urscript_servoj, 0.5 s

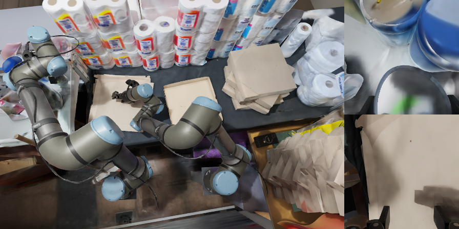R joints -38 -133 -95 -2 109 70, 528 313 233, 15 67 -73, -15 -72 -68, 60. L joints -57 -110 -76 -78 108 -67, 588 592 464, -6 34 -94, 98 18 0, 88. Camera 78 3 1381, 28 -3 -96, -5 -100 2
servoj([-0.6647, -2.3204, -1.6531, -0.0354, 1.9024, 1.2268]) # right
rq_move(80) # right
servoj([-1.0032, -1.9131, -1.3235, -1.3602, 1.8779, -1.1692]) # left
rq_move(0) # left

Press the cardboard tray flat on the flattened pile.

servoj([-0.6645, -2.3538, -1.6528, -0.0027, 1.9029, 1.2273]) # right
rq_move(79) # right
